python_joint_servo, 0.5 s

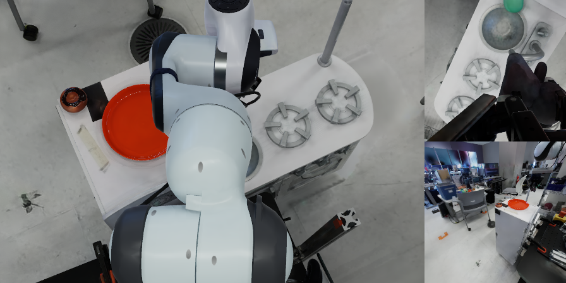R joints -12 18 -12 -113 2 131 31, 549 -251 103, -3 -3 -100, 83 56 -4, 29. Camera 64 -32 1308, 30 -11 -95, -34 -94 0
arm.servo_j([-0.213, 0.321, -0.214, -1.978, 0.028, 2.287, 0.542])
arm.gripper.move(0.029)

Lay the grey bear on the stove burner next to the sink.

arm.servo_j([-0.312, 0.427, -0.217, -1.959, 0.088, 2.418, 0.375])
arm.gripper.move(0.000)
